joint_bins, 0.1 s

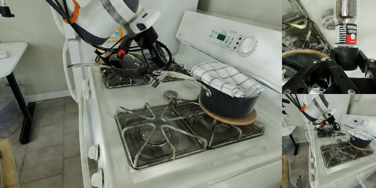R joints 25 9 -19 -121 -52 151 91, 668 22 120, 51 -37 -78, 65 76 6, 42. Camera 229 -367 366, 54 65 -54, 79 -61 5

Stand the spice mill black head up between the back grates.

130 133 123 133 104 133 146 4
